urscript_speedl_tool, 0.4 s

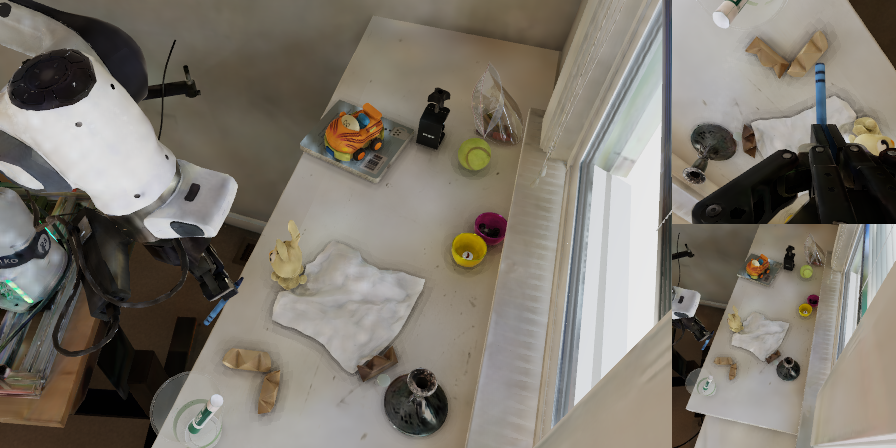R -140 618 359, 25 97 0, -49 13 87, 7. Camera 822, 0 80 60, 100 0 0

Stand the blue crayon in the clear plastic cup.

speedl(in_tool([0.168, -0.163, -0.034, 0.05, -0.50, 0.34]), a=5)
rq_move(254)
